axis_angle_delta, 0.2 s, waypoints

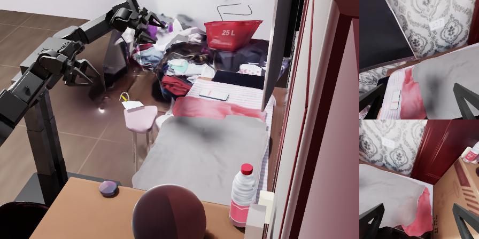R 457 -294 618, 94 2 -35, 13 -94 31, 99. L 539 225 554, 93 1 -36, -11 -94 -31, 99. Base. Camera 1082 -1544 1478, -19 77 -61, 97 24 0

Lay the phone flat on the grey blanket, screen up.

right gripper: 9.9
base: 0.9 0.1 0.0
